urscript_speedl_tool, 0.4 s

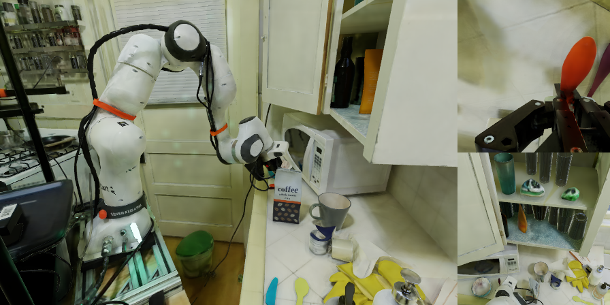R 230 491 839, 50 86 8, -24 5 97, 9. Camera 529, -1 37 93, 100 4 0

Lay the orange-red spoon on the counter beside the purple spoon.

speedl(in_tool([0.006, 0.000, 0.023, 0.00, -0.01, -0.01]), a=5)
rq_move(254)
